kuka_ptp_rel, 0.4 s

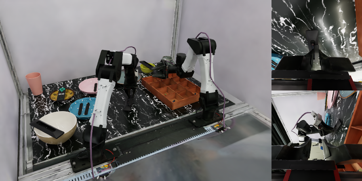R joints -9 114 44 68 -78 90, 363 -185 152, 36 93 -1, -2 0 -100, 40. L joints -43 131 109 -53 0 -11, 344 -22 40, 19 -18 -96, -53 -84 5, 16. Camera -633 421 705, 78 -37 -51, -44 -90 0

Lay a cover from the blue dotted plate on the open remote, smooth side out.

R: GRIP(39.9)
L: PTP_REL {A1 -0.11, A2 -0.01, A3 -0.04, A4 -0.04, A5 -0.29, A6 -0.06}
L: GRIP(1.3)
